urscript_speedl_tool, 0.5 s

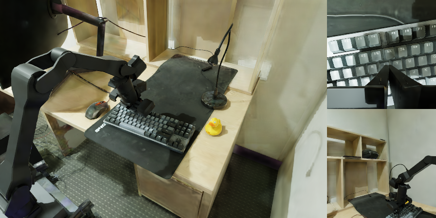R -111 559 648, 17 96 22, 81 -1 -58, 0. Camera 622, 0 64 77, 100 0 0

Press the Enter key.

speedl(in_tool([0.000, 0.061, -0.001, 0.00, 0.00, 0.00]), a=5)
rq_move(255)
